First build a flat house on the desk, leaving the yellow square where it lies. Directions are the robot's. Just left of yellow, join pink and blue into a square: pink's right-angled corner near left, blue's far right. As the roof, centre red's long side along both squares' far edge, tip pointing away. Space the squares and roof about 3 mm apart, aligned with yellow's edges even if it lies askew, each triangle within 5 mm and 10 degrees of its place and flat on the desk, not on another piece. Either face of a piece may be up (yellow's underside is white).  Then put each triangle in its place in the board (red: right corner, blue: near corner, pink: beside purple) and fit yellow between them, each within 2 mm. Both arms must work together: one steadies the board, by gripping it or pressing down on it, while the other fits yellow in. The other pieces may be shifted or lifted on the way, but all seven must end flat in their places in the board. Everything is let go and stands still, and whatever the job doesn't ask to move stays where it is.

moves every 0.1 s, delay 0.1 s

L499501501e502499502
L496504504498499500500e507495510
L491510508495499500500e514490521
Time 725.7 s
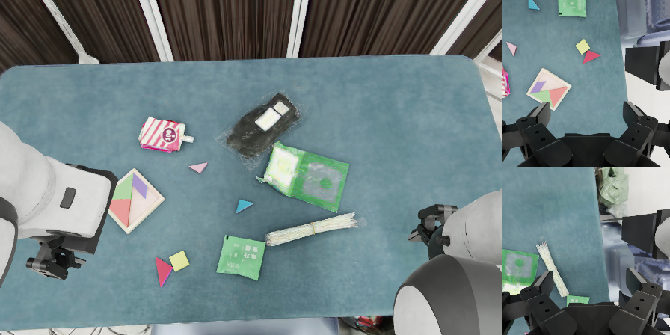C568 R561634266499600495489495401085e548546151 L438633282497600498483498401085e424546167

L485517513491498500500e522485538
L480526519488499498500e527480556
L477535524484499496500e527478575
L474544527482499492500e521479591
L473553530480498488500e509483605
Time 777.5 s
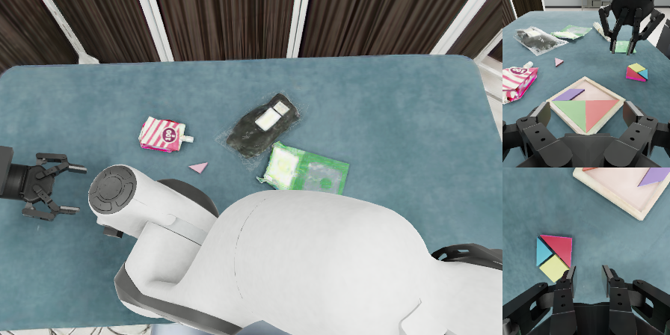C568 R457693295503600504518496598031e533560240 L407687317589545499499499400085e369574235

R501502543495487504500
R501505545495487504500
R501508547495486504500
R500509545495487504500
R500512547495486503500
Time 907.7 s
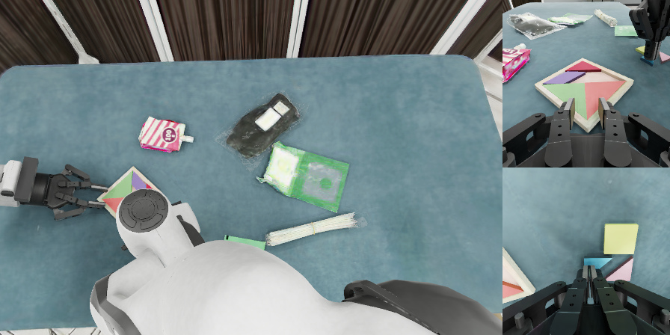C568 R445704284480598496544505410001e518562233 L410703318589545499499500400030e365584240

L500509497
L500509497
L500509497
L500509497
L500509497
L500509497
R501500500 L500509497
R501499500 L500509497
R501497500 L500509497
R501495500 L500509497
R501490500 L500509497
R501484500 L500509497
R501484499 L500509497
R501484499 L500509497
R500485498 L500509497
R500485497 L500509497
R500485497 L500509497
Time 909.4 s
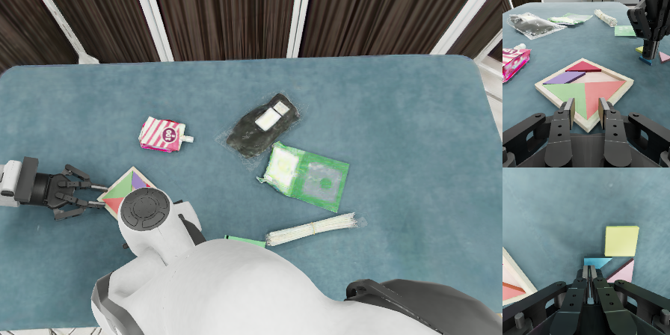C568 R445703284480598496544505410001e518561233 L410703318589545499499500400030e365584240

R500486496 L500509497
R501489496 L500509497
R502493495 L500509497
R502497497 L500509497
R502501498 L500509497
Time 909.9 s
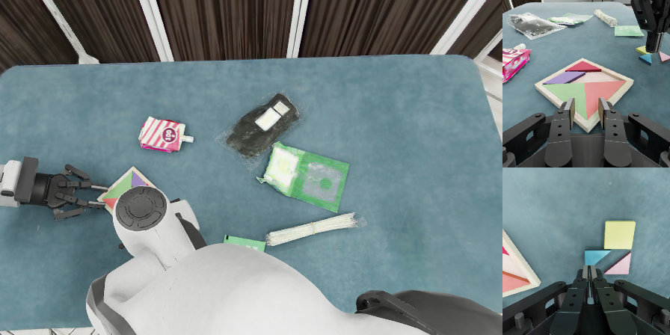C568 R445699284480598496545506411001e519559232 L410703318589545499499500400030e365584240

R501502499 L500509497
R499503500 L500509497
R498502500 L500509497
R498502501 L500509497
R498502501 L500509497
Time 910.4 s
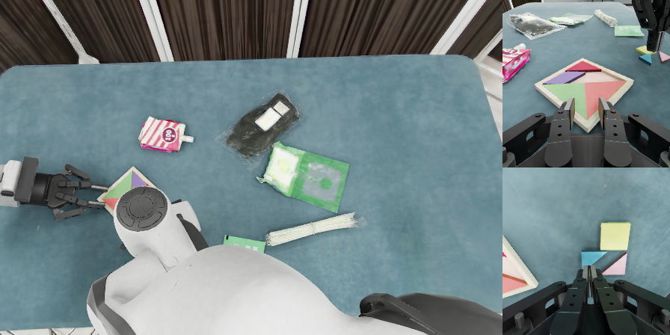C568 R446699283480598496544505410001e520559231 L410703318589545499499500400030e365584240

R498502501 L500509497
R498502501 L500509497
R498502501 L500509497
R498502501 L500509497
R498500502500505499532 L500509497
R499498502500509498532 L500509497
R500495503501516496529 L500509497
R501493504501521494520 L500509497
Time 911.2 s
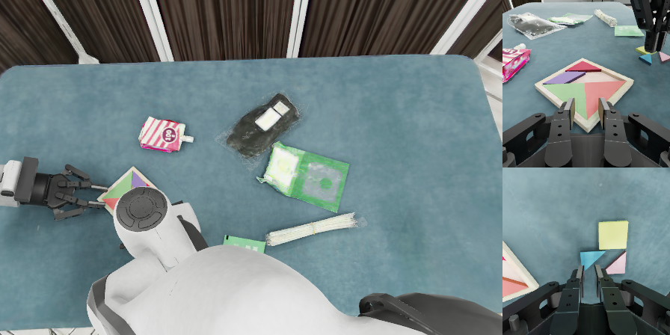C568 R446700283481598496539504408017e519559231 L410703318589545499499500400030e365584240

R501491504502523492512 L500509497
R501489504502524492500 L500509497
R502488504501525492500 L500509497
R503489504501525492500 L500509497
R504491505500526492500 L500509497
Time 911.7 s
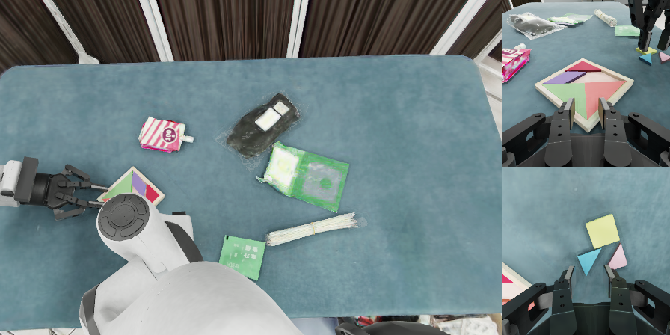C568 R446699283488599500509501400033e515559226 L410703318589545499499500400030e365584240

R504493506500526491500 L500509497
R504497505500524492500 L500509497
R503500506500523492500 L500509497
R501504505500516494500 L500509497
R500507506500510496500 L500509497
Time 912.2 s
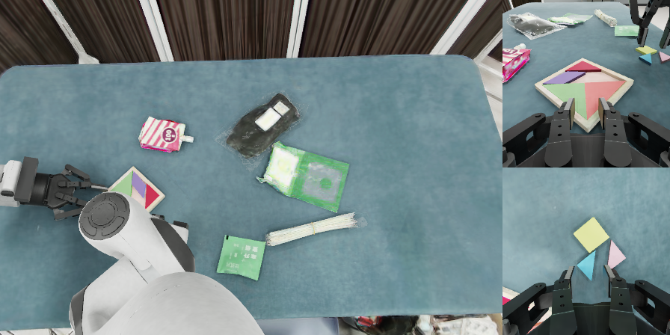C568 R448698283497600500478499403033e512559223 L410703318589545499499500400030e365584240

R499509506501506497500 L500509497
R499510507501504497500 L500509497
R498509506501503498500 L500509497
R497506506 L500509497
R497503506 L500509497
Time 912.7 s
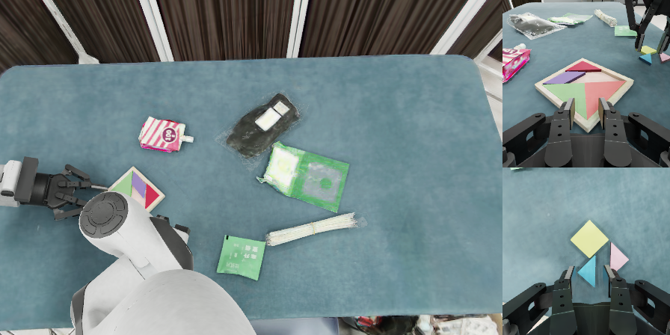C568 R448702283499600498470498405033e510560224 L410703318589545499499500400030e365584240

R497500506 L500509497
R497499505 L500509497
R497499504 L500509497
R498499502 L500509497
L500509497
